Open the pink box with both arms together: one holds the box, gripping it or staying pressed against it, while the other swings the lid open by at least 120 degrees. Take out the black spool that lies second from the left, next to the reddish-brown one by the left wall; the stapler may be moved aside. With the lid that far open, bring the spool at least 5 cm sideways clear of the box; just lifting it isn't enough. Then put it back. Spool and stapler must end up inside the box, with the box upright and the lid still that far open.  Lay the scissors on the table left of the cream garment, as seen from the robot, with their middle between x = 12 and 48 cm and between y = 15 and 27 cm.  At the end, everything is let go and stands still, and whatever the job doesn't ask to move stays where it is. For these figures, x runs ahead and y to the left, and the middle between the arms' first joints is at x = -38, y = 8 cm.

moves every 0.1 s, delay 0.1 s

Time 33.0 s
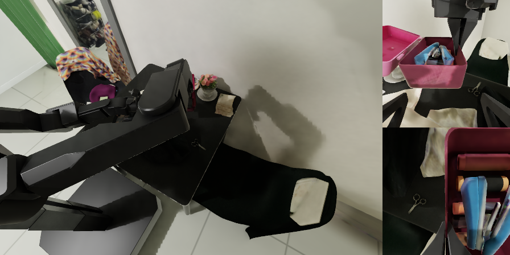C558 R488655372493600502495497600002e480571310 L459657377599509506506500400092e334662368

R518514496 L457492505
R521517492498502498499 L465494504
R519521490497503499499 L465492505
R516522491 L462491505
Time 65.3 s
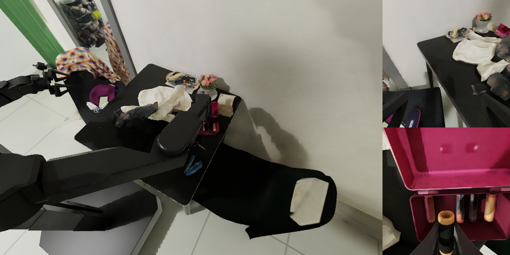C558 R510686375500599511600501493017e484607304 L345650412580534550553500415092e240632349

R498523501
R498522502
R497521501
R499518500
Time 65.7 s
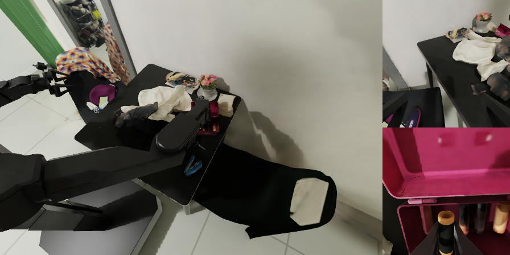C558 R509693376499599511600501493017e482610306 L345650412580534550553500415092e240632349

R499515500
R498511500
R498511501
R498511501
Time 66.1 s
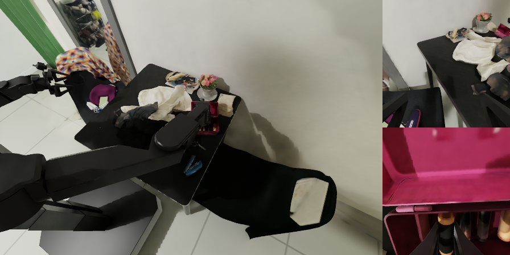C558 R510696376500599511600501493017e480612308 L345650412580534550553500415092e240632349

R497513501
R497513500
R497512500
R497508500
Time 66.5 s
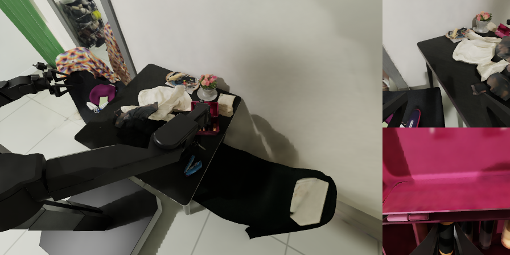C558 R510698376500599511600501492017e479613310 L345650412580534550553500415092e240632349

R497506500
R497505501
R497505501
R497505501
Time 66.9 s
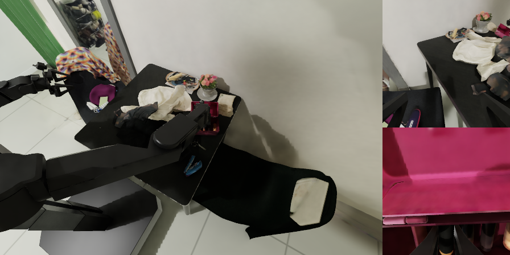C558 R510699375500599510600500493017e479614310 L345650412580534550553500415092e240632349

R496503502
R498502501
hold
R500501500500500500514
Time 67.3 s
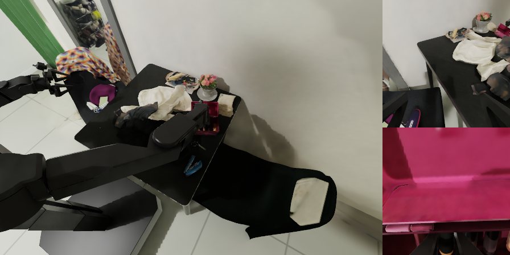C558 R509700376500600509600500494017e478614311 L345650412580534550553500415092e240632349

R500500500500500500510
R500500500500500500507
hold
hold
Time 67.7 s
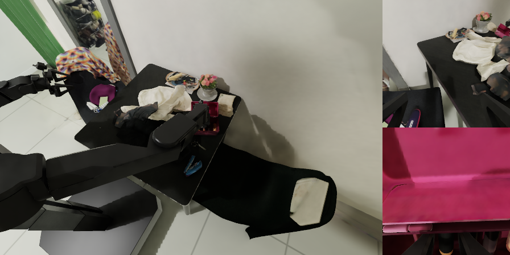C558 R509700376500600509600500494028e478614311 L345650412580534550553500415092e240632349

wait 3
R502489503
R504477506
R505461507500503499500
R507447508501506499500
R506436502502509499500
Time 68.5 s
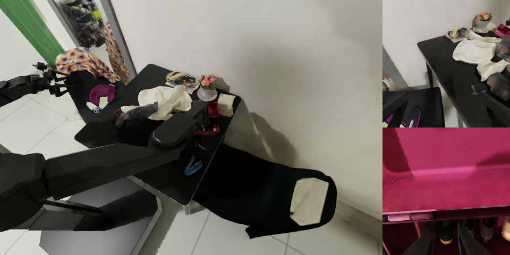C558 R509693375502600503599499490028e481611308 L345650412580534550553500415092e240632349

R506435494501511498500
R496453483501509500500
R491471476501508500500
R489484470500507500500
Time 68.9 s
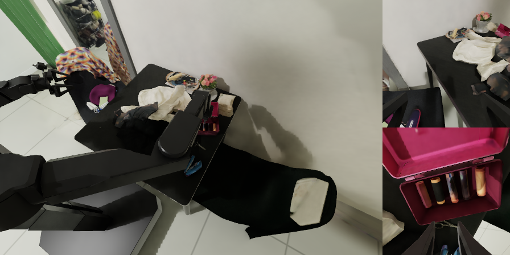C558 R511676368506600499596494472028e487603297 L345650412580534550553500415092e240632349

R489490467499507500500
R487496463498507501500
R487498463498507501500
R488497462498507501500
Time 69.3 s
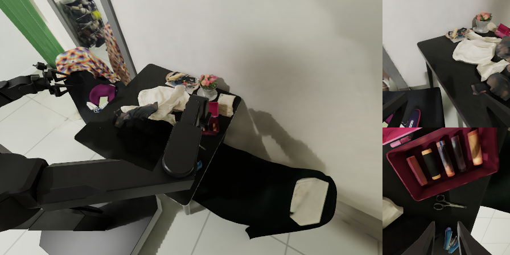C558 R507675355507600495591491460028e491601284 L345650412580534550553500415092e240632349

R488497462498507501500
R488497462498508501500e505486471
R488498462498508500500e504485473
R491495461497507499500
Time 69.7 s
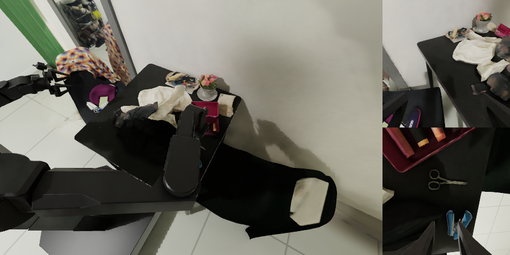C558 R503677339506599488586489450028e492600273 L345650412580534550553500415092e240632349

R492489466499507499500
R491492464498508500500
R490495464498508500500
R489498465497507501500
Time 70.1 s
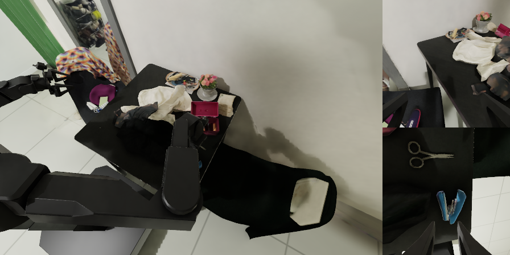C558 R501674328508599486579485440028e493596265 L345650412580534550553500415092e240632349

R491500472498505501500e500489484
R493503480499504501500e500490490
R497502484499503500500
R499499489501503500500
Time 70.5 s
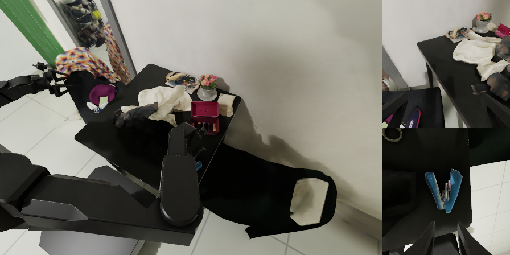C558 R498677319507598482575483437028e493595261 L345650412580534550553500415092e240632349

R499501488500503500500
R498502488499503500500
R497504488499503501500
R497504488
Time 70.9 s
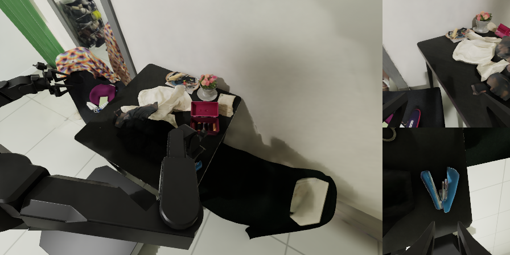C558 R498678317508598482574482435028e493595260 L345650412580534550553500415092e240632349

R498503487499503501500
R498503487499503501500e500493496
R497502490e500492497
R501495494
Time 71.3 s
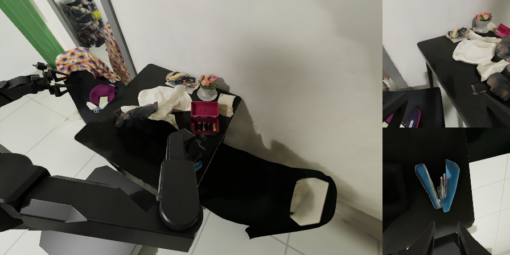C558 R496682313505598479573482434028e493595259 L345650412580534550553500415092e240632349

R504490502
R503492501
R503493500
R503493500
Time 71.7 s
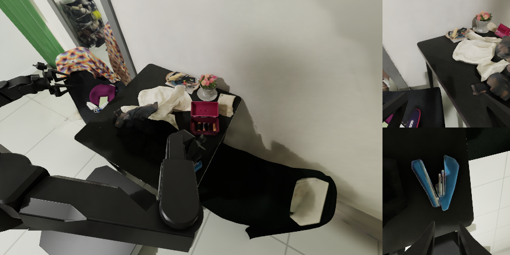C558 R496681313506598480573482434028e493594259 L345650412580534550553500415092e240632349

R502494500
R501497500
hold
hold
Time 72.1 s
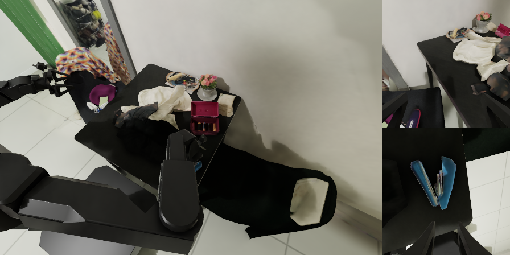C558 R497680313506598480572482433028e493593259 L345650412580534550553500415092e240632349

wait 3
R499509499500498500539
R498518498500496500539
R496524495499496501525
R493529492497497501506
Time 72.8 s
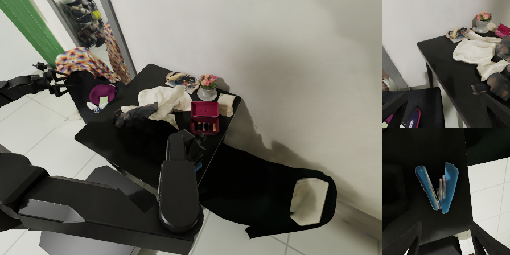C558 R497683314508598484575484436066e493594259 L345650412580534550553500415092e240632349

R496529493497499501500
R495528498497499501500
R496520498497499501500
R496518499
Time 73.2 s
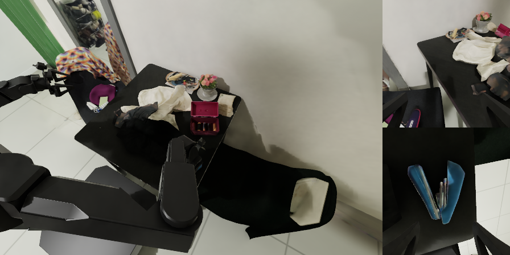C558 R497690313508598483575483436066e493597260 L345650412580534550553500415092e240632349

R497518498
R495521497
R495516498
R496514499
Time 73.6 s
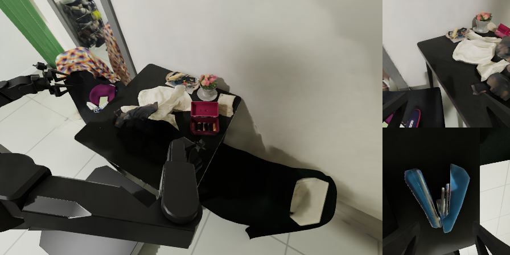C558 R497693313508598483575483436066e492599262 L345650412580534550553500415092e240632349

R497514500
R496516500
R496516500
R497516500
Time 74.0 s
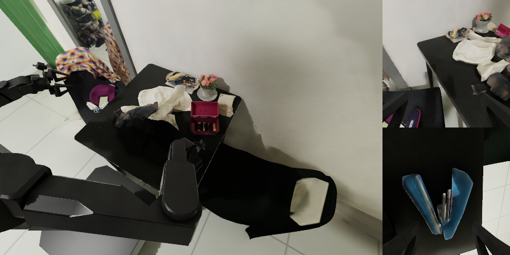C558 R497696313508598483575483437066e492600263 L345650412580534550553500415092e240632349

R496513499
R496510499
R495508499
R495508499
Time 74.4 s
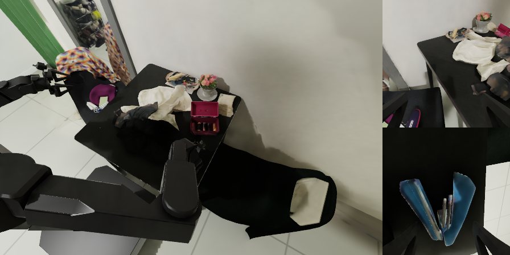C558 R498697313508598483575483437066e492601264 L345650412580534550553500415092e240632349

R495508499
R495508499
R496506499
R498504499
R500502499
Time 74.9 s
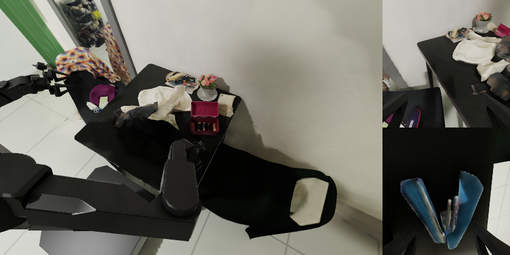C558 R497699313507598481576482437066e492602265 L345650412580534550553500415092e240632349

hold
hold
hold
R499500500500500500464
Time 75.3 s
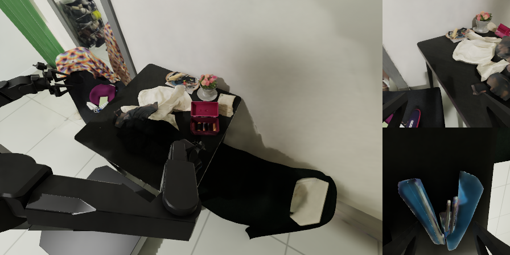C558 R497699313507598481576482437066e492602265 L345650412580534550553500415092e240632349

R500500500500500500464
R500500500500500500478
R499501500500500500493
R499501500500500500493
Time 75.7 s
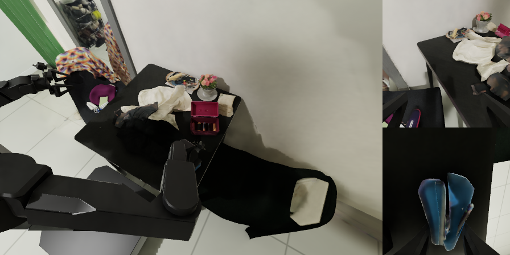C558 R497699313507598481576482437038e492602265 L345650412580534550553500415092e240632349

R499500500500500500493
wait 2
R499488500500496501490
R500476500500493501490
R503468500501487499490
R510461502503484497490
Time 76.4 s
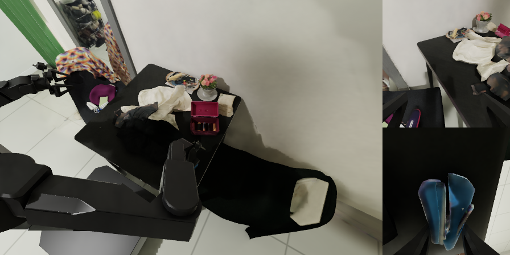C558 R494695313506598480583484446038e492600263 L345650412580534550553500415092e240632349

R509462501502483498490
R507464501502483499490
R508465503502483499490
R510466503502483498490
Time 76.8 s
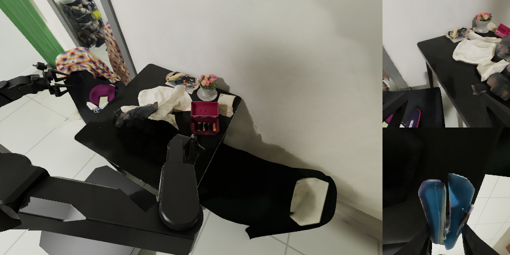C558 R494684313509598482594485470038e492593258 L345650412580534550553500415092e240632349

R512471507503484498490
R513475510503484498490
R517480516502484497490
R520483520502484497490
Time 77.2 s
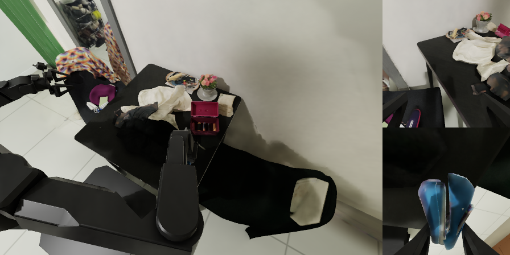C558 R495677317512598486599488497038e492590256 L345650412580534550553500415092e240632349

R523488525502485497490
R521491530502484497490
R521491531502483497490
R522491530502484498490
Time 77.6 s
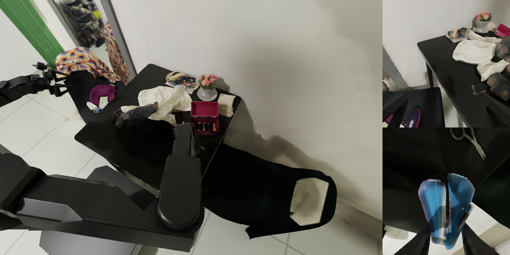C558 R499676325514599490597489523038e493589262 L345650412580534550553500415092e240632349

R524490530502485497490
R524490530501485497490
R523489530501484497490
R524489531502484497490
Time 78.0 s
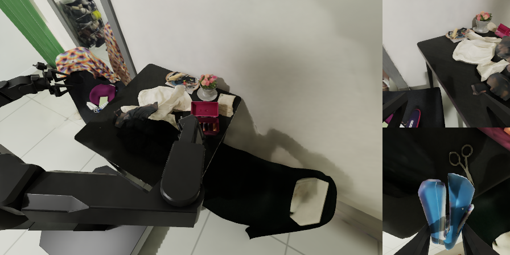C558 R503676336515599494587490548038e493590272 L345650412580534550553500415092e240632349

R524489530502485497490
R525489529502485497490
R523489529502485497490
R524488530502485497490
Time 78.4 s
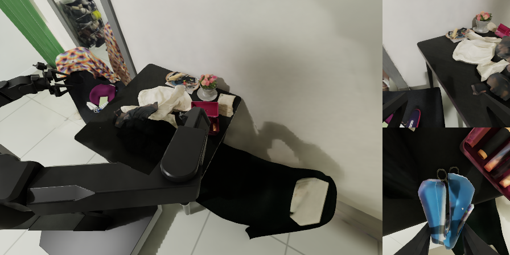C558 R507676346514599498572491569038e491590283 L345650412580534550553500415092e240632349

R523488530502485498490
R523487531502486497490e492500529
R523486531502485497490e491499529
R518488532503486500490
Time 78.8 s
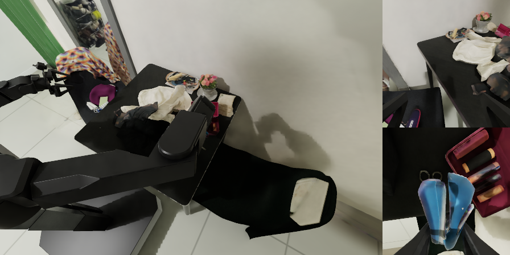C558 R513675356514599503550490586038e488590296 L345650412580534550553500415092e240632349

R517490530501485499490
R518488530502484498490
R520486529502485497490
R521487527501484497504
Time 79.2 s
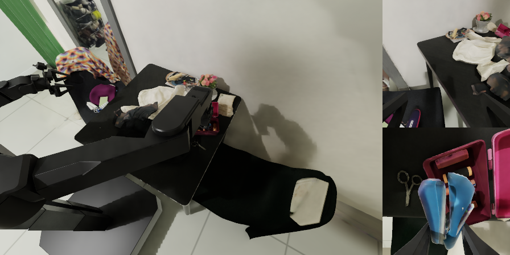C558 R515676367510599507528491596038e482589310 L345650412580534550553500415092e240632349

R521499521500487496500
R520509517500491495490
R516518506500497496490
R512526495499501497490
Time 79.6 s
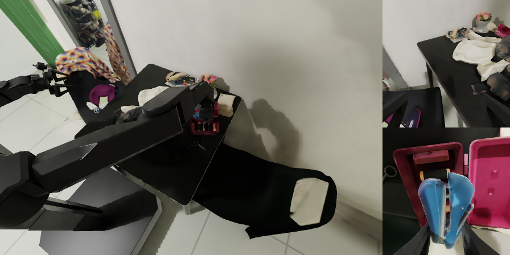C558 R519680376510599510512489599038e475592322 L345650412580534550553500415092e240632349

R509520493499502498504
R509511497
R508506502501501498490e496513503
R507507501e497512502
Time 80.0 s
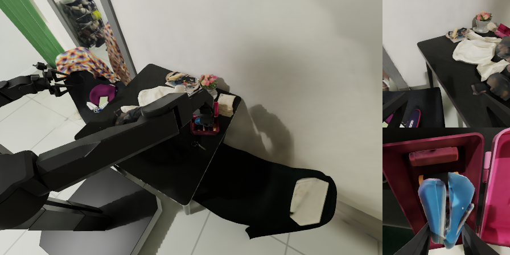C558 R520688374512599508511491599038e472599325 L345650412580534550553500415092e240632349

R504506500
R505503501501501499504
R505500503
R505502502501501498490
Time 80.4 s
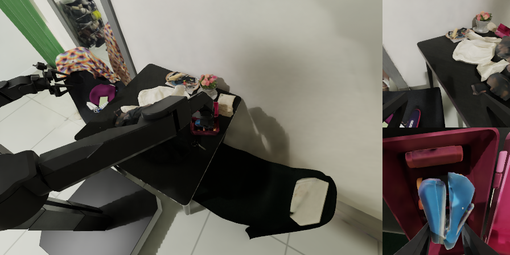C558 R520692374511599509513490599038e471603326 L345650412580534550553500415092e240632349

R506504499
R506504499
R506500500500500499504
R504500499
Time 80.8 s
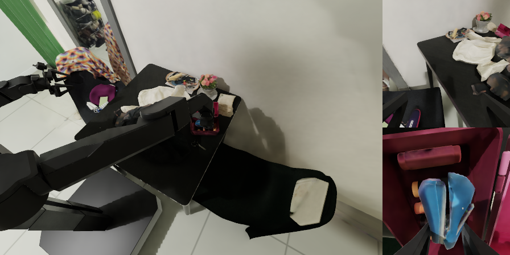C558 R520694375510599510513489599038e469605327 L345650412580534550553500415092e240632349

R505499498499500498490
R505499497
R505499497
R505499497499500498504
